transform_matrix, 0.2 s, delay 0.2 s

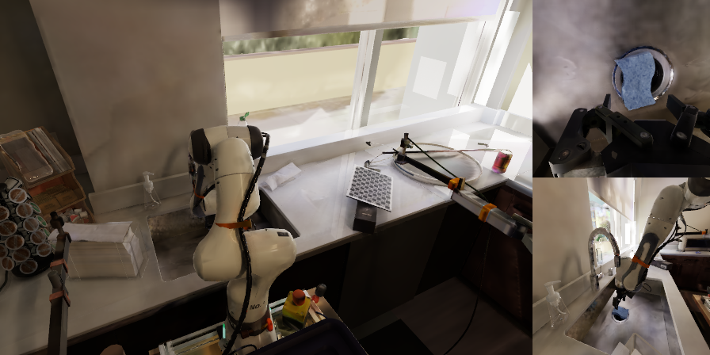R 586 -74 -111, 9 0 -100, 21 98 2, 89. Camera -554 176 904, 78 -33 -53, -38 -92 0
matrix: -0.973 0.211 0.088 0.586 0.212 0.977 0.003 -0.074 -0.085 0.021 -0.996 -0.111; gripper: 0.089

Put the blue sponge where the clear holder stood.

matrix: -0.976 0.203 0.079 0.586 0.204 0.979 0.011 -0.071 -0.075 0.027 -0.997 -0.122
